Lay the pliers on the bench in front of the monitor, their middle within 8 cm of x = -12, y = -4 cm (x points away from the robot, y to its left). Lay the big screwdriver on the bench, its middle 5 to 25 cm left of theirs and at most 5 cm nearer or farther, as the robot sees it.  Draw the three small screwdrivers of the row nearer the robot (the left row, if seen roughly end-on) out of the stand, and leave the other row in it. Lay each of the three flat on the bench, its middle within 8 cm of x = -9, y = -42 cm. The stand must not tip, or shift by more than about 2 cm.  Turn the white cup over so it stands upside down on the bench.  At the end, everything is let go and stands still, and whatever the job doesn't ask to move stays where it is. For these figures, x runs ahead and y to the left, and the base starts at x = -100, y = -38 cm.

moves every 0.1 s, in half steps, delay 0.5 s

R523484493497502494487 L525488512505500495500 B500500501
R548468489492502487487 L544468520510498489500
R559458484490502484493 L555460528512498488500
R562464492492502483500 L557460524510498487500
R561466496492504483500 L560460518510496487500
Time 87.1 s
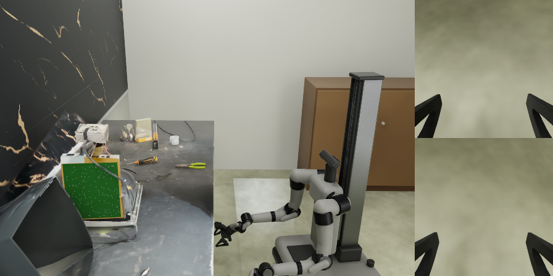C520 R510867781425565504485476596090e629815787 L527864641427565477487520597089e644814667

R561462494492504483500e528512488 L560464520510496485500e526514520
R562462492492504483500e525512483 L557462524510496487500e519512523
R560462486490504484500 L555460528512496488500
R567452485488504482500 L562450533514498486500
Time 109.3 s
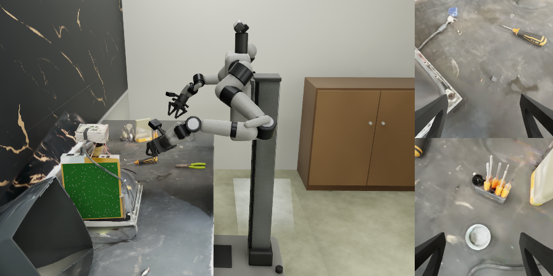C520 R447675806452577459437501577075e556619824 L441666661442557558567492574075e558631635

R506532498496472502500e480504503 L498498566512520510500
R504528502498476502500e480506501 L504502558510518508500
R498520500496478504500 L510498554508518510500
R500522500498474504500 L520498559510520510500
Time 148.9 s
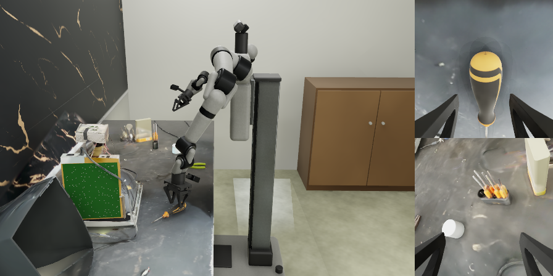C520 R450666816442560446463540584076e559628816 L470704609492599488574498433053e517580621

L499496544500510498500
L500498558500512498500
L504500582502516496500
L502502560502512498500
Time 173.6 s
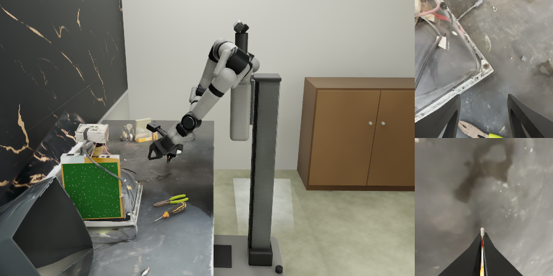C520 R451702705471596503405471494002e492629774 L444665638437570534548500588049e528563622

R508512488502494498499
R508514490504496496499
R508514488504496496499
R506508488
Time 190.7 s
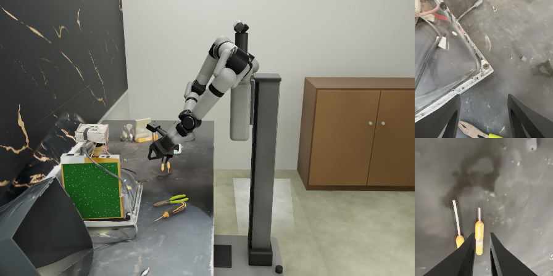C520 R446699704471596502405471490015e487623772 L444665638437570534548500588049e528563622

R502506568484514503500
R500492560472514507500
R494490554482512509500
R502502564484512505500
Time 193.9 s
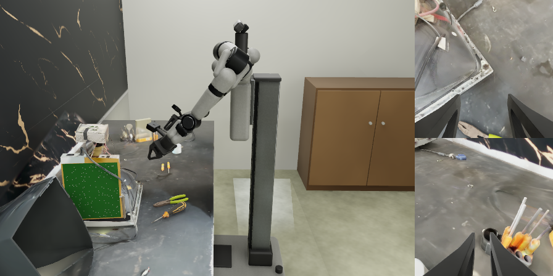C520 R438686788420528447443489581015e539615827 L444665638437570534548500588049e528563622

R476494501496504504500
R472494501
R474494503498502502500
R476496503
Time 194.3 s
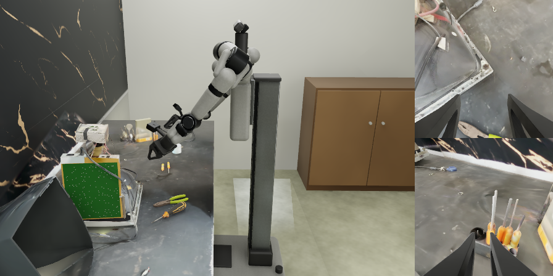C520 R437685794416519449448498585015e540619826 L444665638437570534548500588049e528563622

R478496503498502502500
R478494503
R480494503498502500500
R486494504
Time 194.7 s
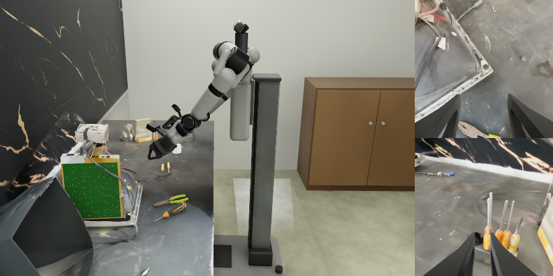C520 R434685794415516450449500586015e540622824 L444665638437570534548500588049e528563622

R490492506
R494494506
R494494506
R494494506
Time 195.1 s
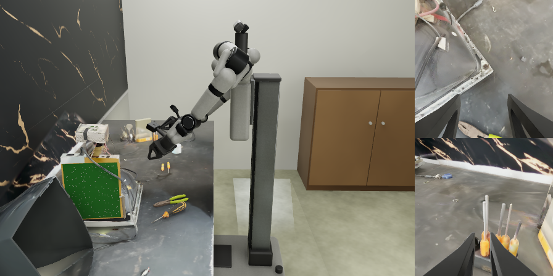C520 R431686793414515450450501587015e539625822 L444665638437570534548500588049e528563622

R494494506
R496494504
R496494504
R498496502
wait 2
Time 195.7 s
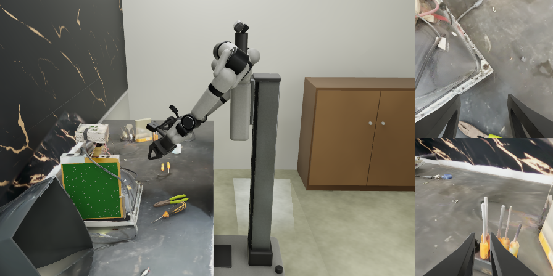C520 R430686793415515450450501587015e538625822 L444665638437570534548500588049e528563622

hold
R490498494
R480500489
R477498485
R483502483
R488504486
R490506486
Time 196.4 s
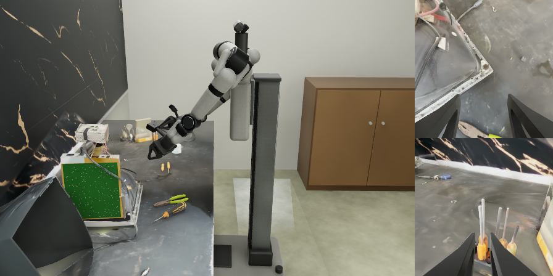C520 R429686794414515451450501587015e538626821 L444665638437570534548500588049e528563622

R496506486
R500496490
R504488492
R504490492
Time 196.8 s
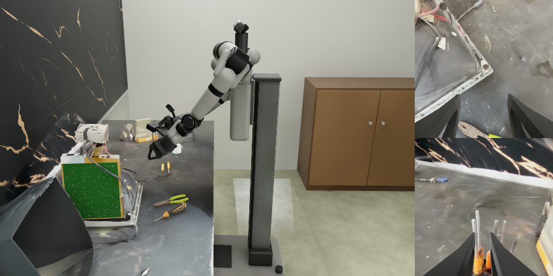C520 R425685793414514452451501587015e536628820 L444665638437570534548500588049e528563622

R504498496
R504504498
R506504500
R506504500
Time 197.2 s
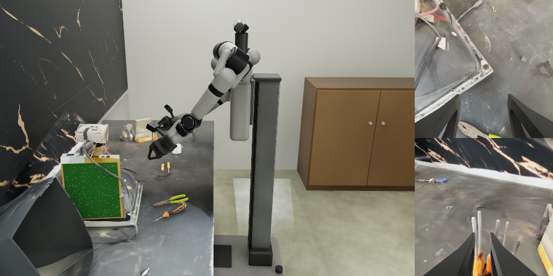C520 R423684791414514450450501587015e535628819 L444665638437570534548500588049e528563622

R504504498
R504504496
hold
hold
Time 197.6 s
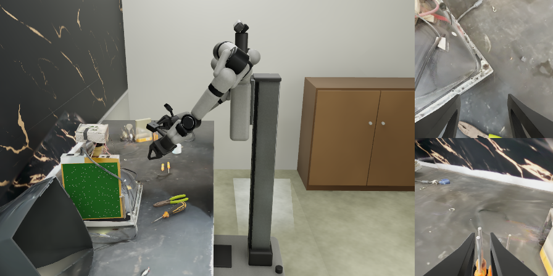C520 R423683791414514450450501586015e535628820 L444665638437570534548500588049e528563622

hold
R502498500500500500485
R500498500500500500485
R500494498
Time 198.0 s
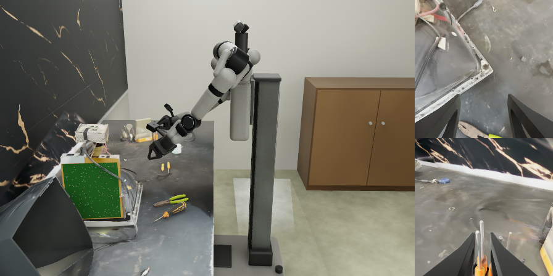C520 R424684791414514450450501587015e535627820 L444665638437570534548500588049e528563622

R500490498
R502484498
R502480500
R500472500
R500466500
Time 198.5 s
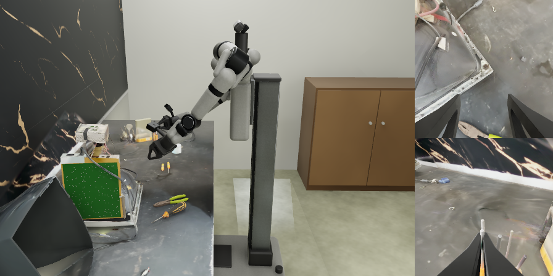C520 R424684791414514450450501587003e536627820 L444665638437570534548500588049e528563622

R500452502
R502440504
R514440506512494498498
R524442509520492495498
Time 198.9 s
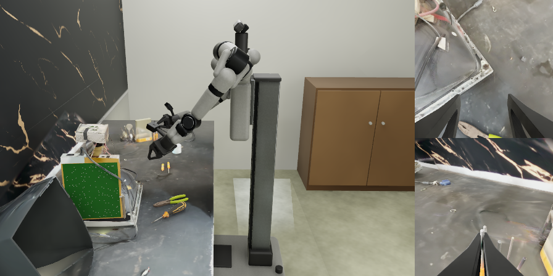C520 R424681790414514450450501587003e536625822 L444665638437570534548500588049e528563622

R526470487530488491498
R523494461534484491498
R514512440534482491498
R508518434530484491498
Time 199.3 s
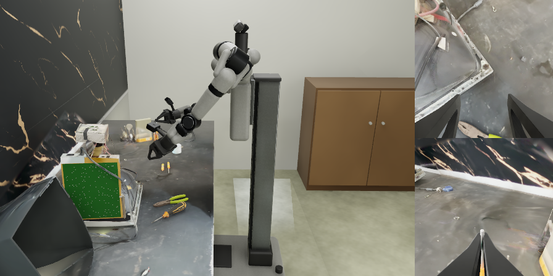C520 R425672789415515450450501586003e536617827 L444665638437570534548500588049e528563622

R500510448522490493498
R498506442520490495498
R498514438526488493498
R496506442520488495498
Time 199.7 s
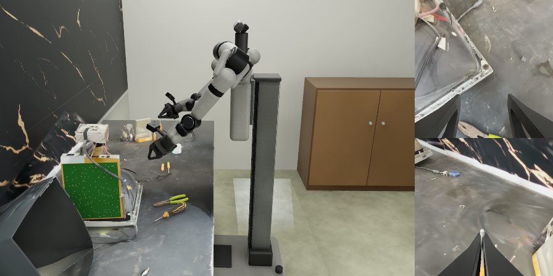C520 R430669785421531447442488581003e533603832 L444665638437570534548500588049e528563622

R496504442518488495498
R498510436524486493498
R500506438518488495498
R494502438520488497498
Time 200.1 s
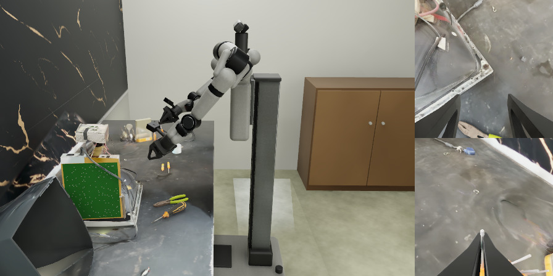C520 R432675774428546448434478572003e533606831 L444665638437570534548500588049e528563622

R496510436526486493498
R496504438518488493498e461520475
R492498438518488497498e455514473
R488508446528488495498
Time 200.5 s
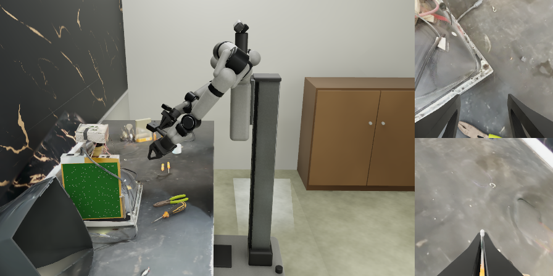C520 R433679761435559451427471562003e530614827 L444665638437570534548500588049e528563622

R490506448520490495498
R490502440518488495498
R494512440526486493498
R496510444522488493498
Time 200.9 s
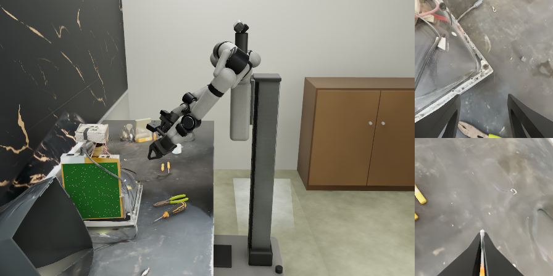C520 R435683750442568455421467551003e525620822 L444665638437570534548500588049e528563622

R490500438520488495498
R490510440526488493498
R494508444520490493498
R492500436518488495498
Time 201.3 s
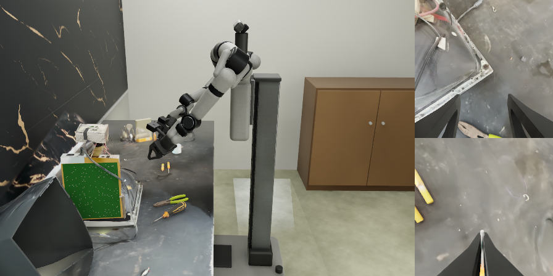C520 R435687740450579464415463538003e516624815 L444665638437570534548500588049e528563622

R492508438526488495498
R496510444522488493498
R494502434518488495498
R492508436526488493498
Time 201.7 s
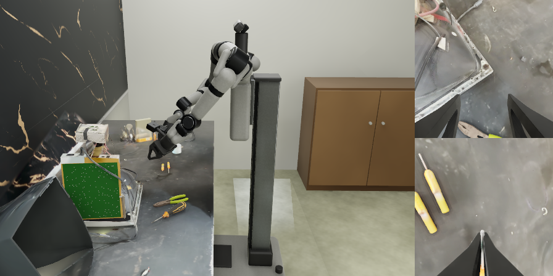C520 R436692728458587474410463524003e505626804 L444665638437570534548500588049e528563622

R498510444522490493498
R496504434518488495498
R492514444522488495498
R499520456522490493498
